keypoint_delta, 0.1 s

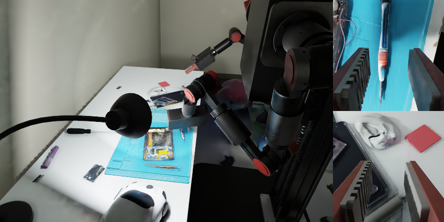R 117 483 1180, -76 64 11, 15 1 99, 23. L 73 556 751, 0 83 55, 99 -9 13, 26. Camera 608, 0 53 85, 100 0 0

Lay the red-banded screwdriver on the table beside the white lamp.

R500500500501500504499500495 L502491523486511487494504490
